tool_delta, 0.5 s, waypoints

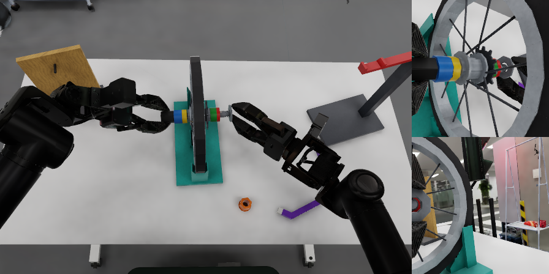R 87 701 400, -77 10 63, 1 99 -14, 41. L -82 698 382, 71 67 23, 6 27 -96, 28. Camera 861, 2 90 42, 100 -3 0

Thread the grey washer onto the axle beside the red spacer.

R504500496500500500459 L500500500500500500472
